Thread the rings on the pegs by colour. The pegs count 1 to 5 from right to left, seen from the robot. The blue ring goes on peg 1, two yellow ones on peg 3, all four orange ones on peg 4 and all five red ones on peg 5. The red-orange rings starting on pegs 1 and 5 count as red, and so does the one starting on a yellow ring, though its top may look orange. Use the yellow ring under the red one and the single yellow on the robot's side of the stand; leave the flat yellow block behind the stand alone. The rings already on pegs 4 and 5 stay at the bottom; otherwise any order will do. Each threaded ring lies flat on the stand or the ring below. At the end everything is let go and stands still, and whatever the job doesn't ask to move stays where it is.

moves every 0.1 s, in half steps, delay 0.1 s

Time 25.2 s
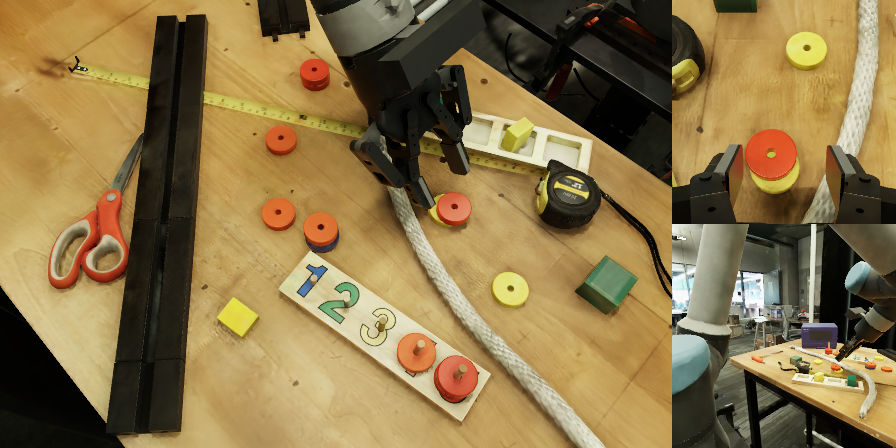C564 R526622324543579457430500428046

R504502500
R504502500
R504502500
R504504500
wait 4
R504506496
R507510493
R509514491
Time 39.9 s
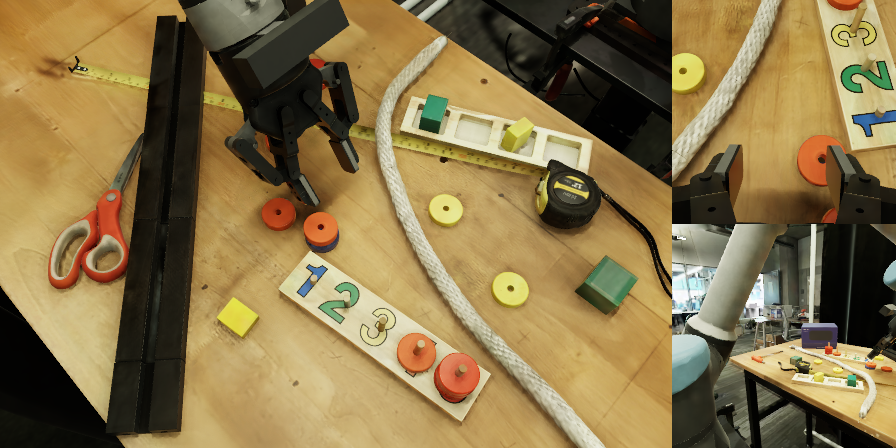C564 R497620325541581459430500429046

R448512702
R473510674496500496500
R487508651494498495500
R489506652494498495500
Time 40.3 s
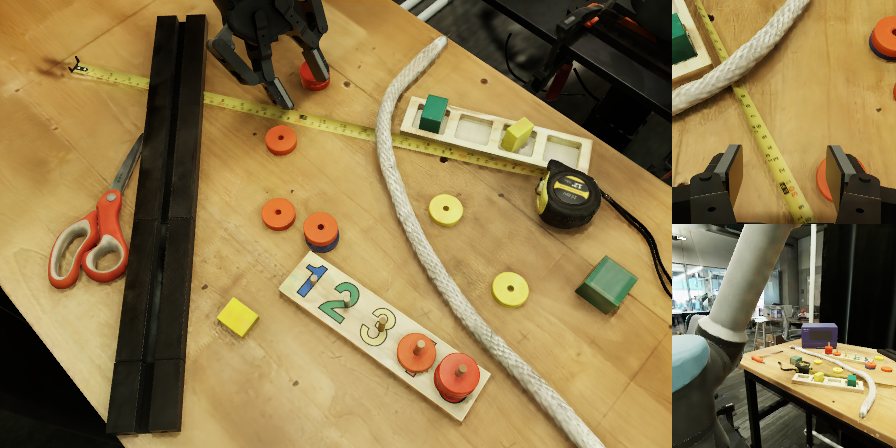C564 R490621358543580458430500429046

R498504568
R500506518
R500506504
R500506502
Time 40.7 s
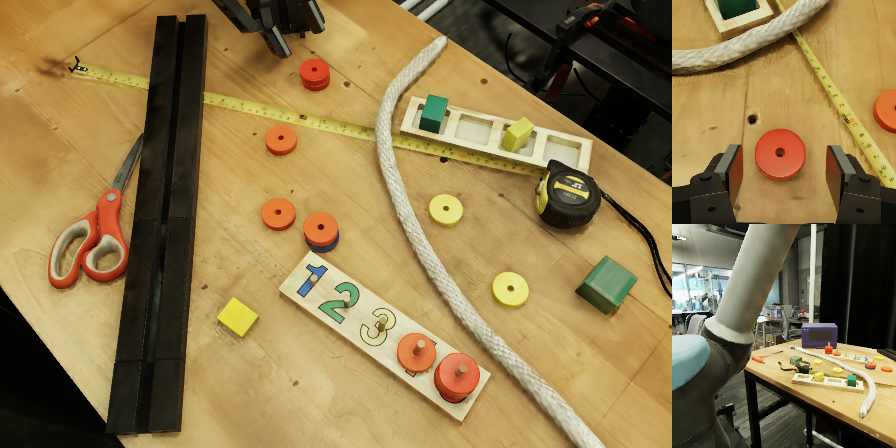C564 R489622371544579457430500428046

R502506502
R502506502
R500504502
hold
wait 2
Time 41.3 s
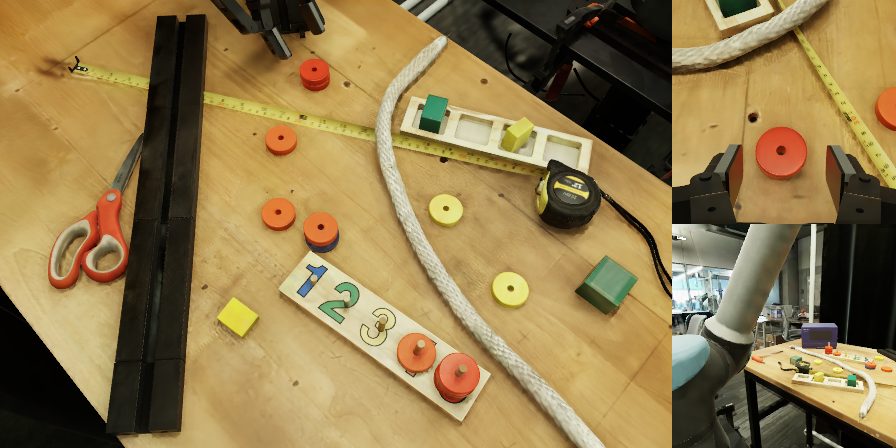C564 R489622372544579457430500428046

hold
R504506498
R506512497
R508514495
R508512495
R508510495
R507508493
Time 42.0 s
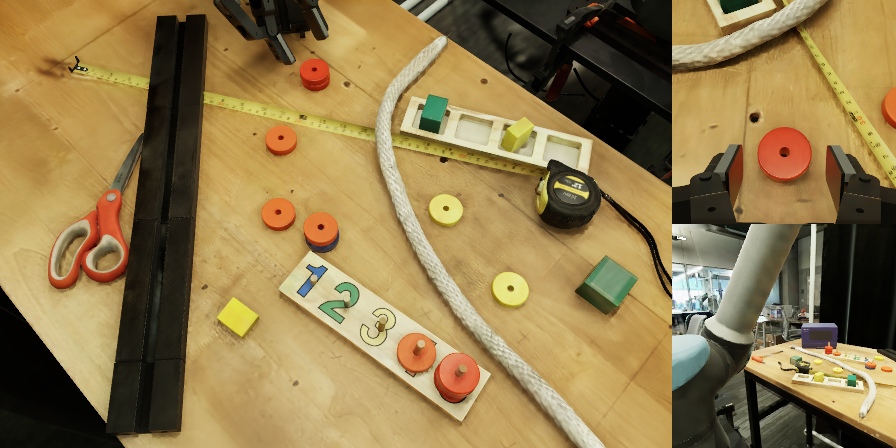C564 R490625371544579457430500428046

R507508493
R507508491
R507508493
R505508492
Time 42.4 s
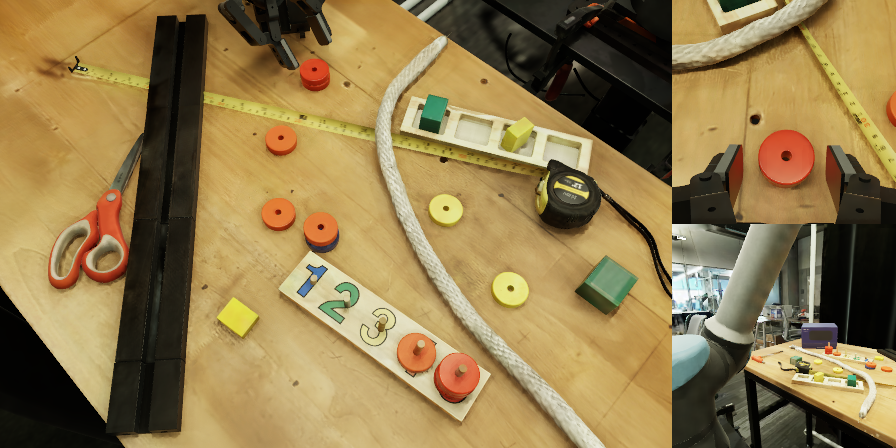C564 R491626371544579457430500428046

R505508492
R505508492
R507506493
R507506493
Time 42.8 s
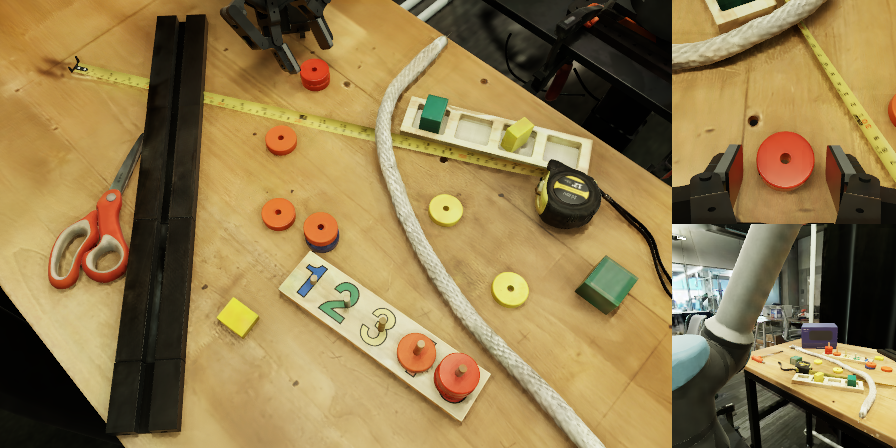C564 R491627370544579457430500428046

R507506493
R505504492
R505504492
R505504492
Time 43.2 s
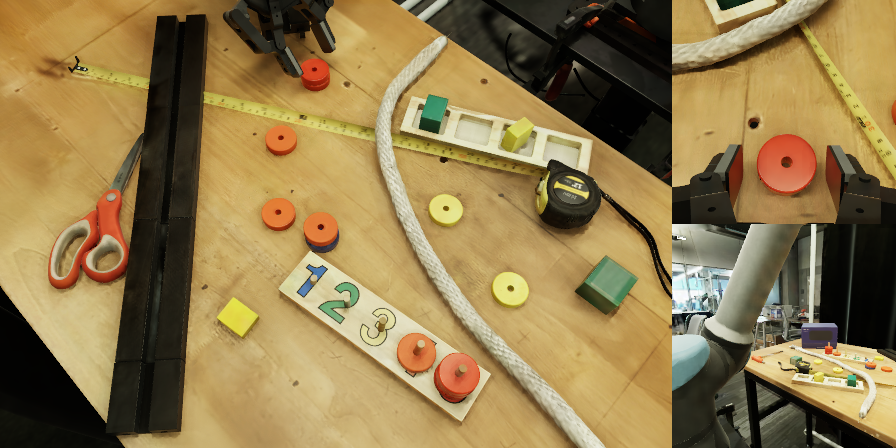C564 R492628370544579457430500428046

R505504492
R505506492
R505506492
R505506494
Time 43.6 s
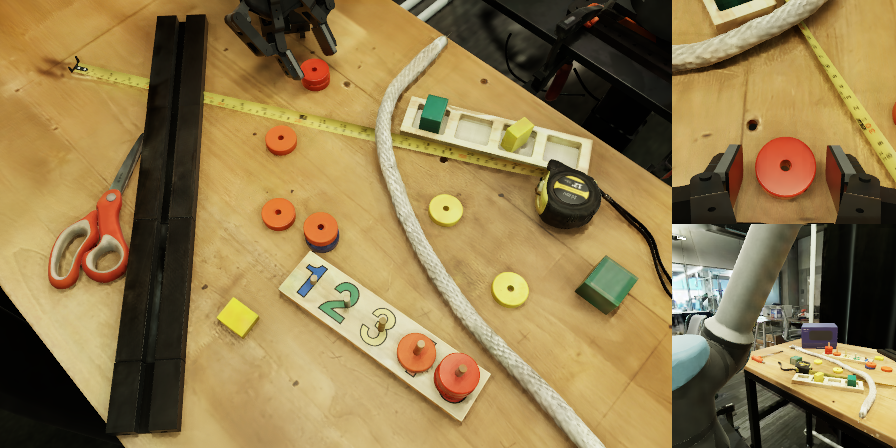C564 R492629369544579457430500428046

R505504494
R505504494
R503502494
R503502494
R502500496
R502500496
hold
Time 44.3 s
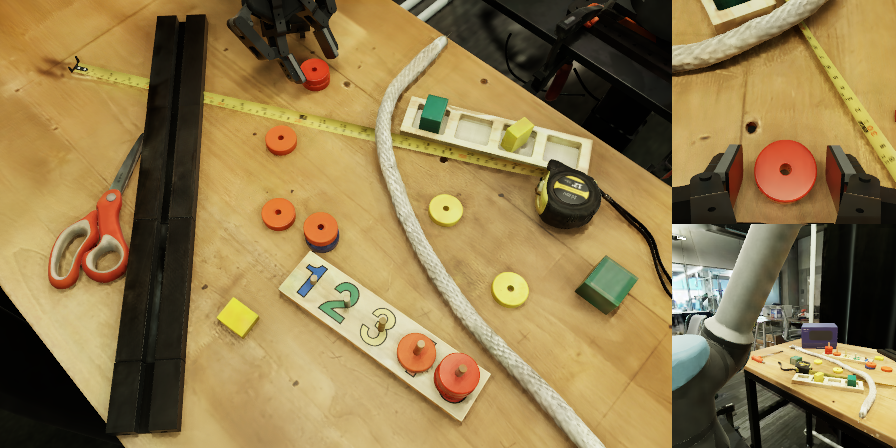C564 R493629369544579457430500428046

hold
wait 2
R500500500500500502474
R500500500500500502474
R500500500500500500477
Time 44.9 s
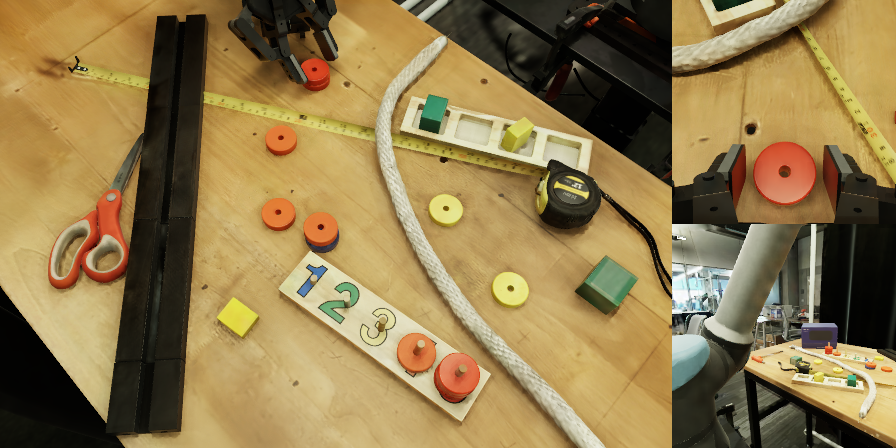C564 R493629368544579457430500428038

R500498500500500500487
R500500500502500500487
R498500500502500500487
hold
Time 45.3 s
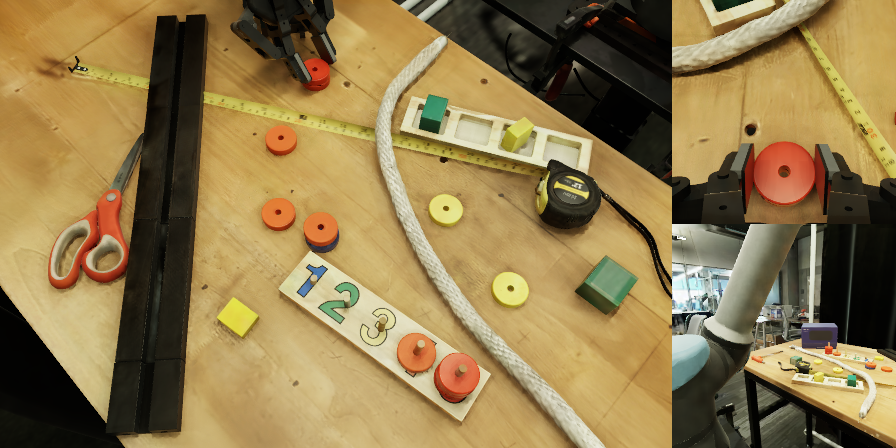C564 R493629368544579457430500428033

hold
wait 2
R500496500
R500492500
R500484500
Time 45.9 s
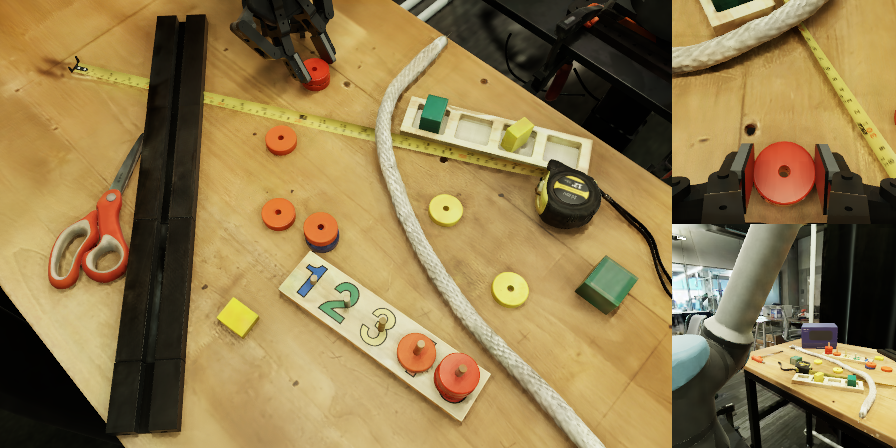C564 R493629368544579457430501428033

R500478500
R498466500
R498458502
R506448476
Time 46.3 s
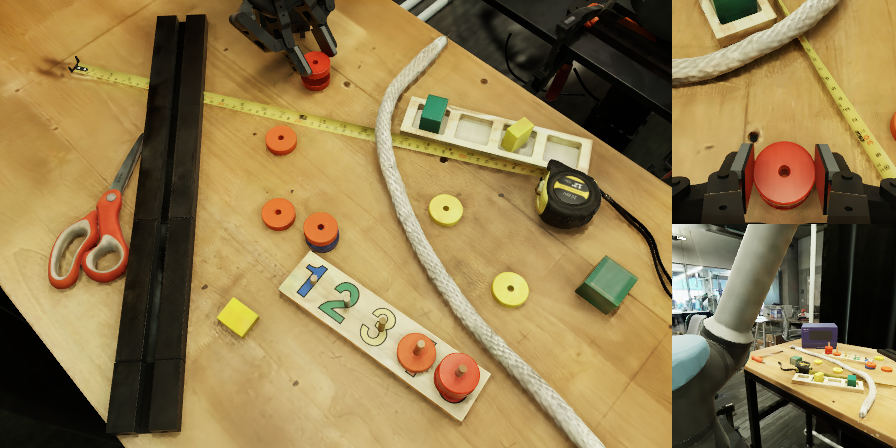C564 R493625368545579457430501428033

R516446449
R522442430
R524444430
R516462455
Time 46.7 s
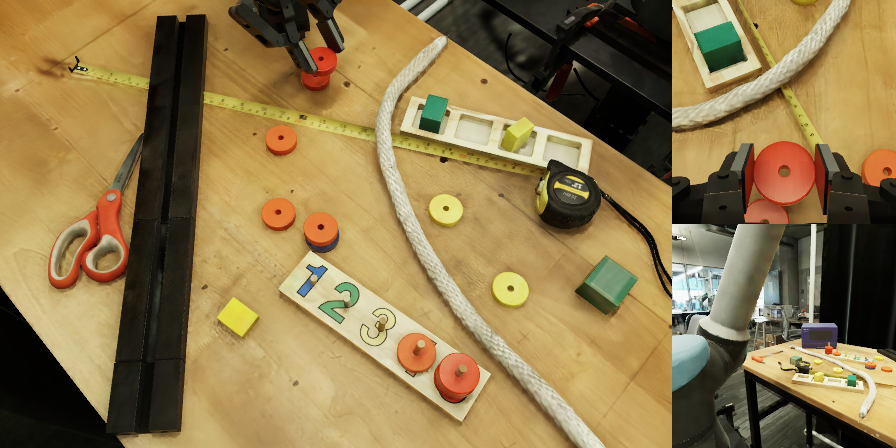C564 R497615358545579457430501428033

R506482480
R498496500
R498496500
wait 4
R500500480
R505504422502502502490
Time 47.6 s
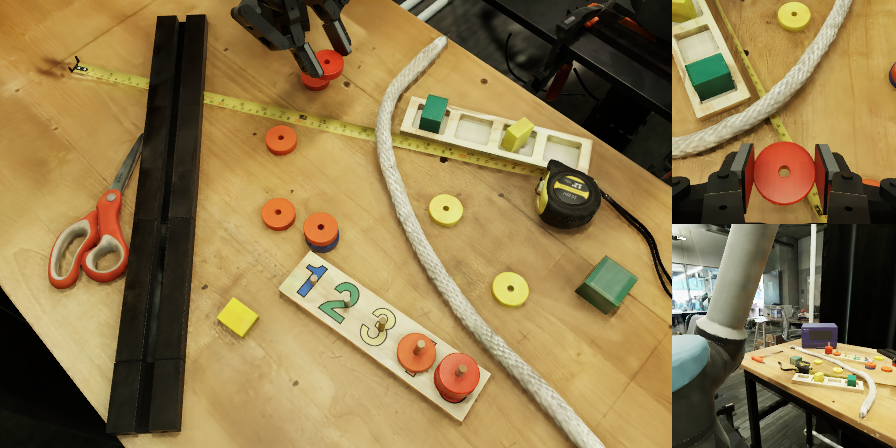C564 R497613355544579458430501428033

R514510343
R536514272504502504490
R567514233
R600510224500500500490
